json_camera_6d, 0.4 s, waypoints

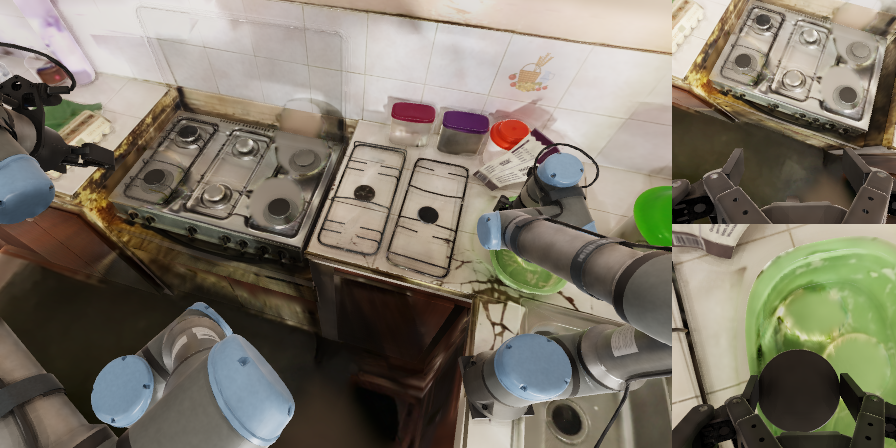R 498 0 1021, 14 36 92, 84 45 -30, 74. L -477 -110 710, -1 9 100, 100 -5 1, 88. Camera 956, -2 -55 -83
{"right": {"position": [0.498, 0.000, 1.021], "rotation": [0.525, -0.817, 0.238, 0.840, 0.451, -0.302], "gripper": 0.074}, "left": {"position": [-0.477, -0.110, 0.710], "rotation": [-0.055, -0.995, 0.086, 0.998, -0.054, 0.014], "gripper": 0.088}}

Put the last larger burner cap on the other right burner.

{"right": {"position": [0.432, -0.011, 0.968], "rotation": [0.334, -0.904, 0.268, 0.938, 0.290, -0.191], "gripper": 0.063}, "left": {"position": [-0.477, -0.110, 0.710], "rotation": [-0.055, -0.995, 0.086, 0.998, -0.054, 0.014], "gripper": 0.088}}
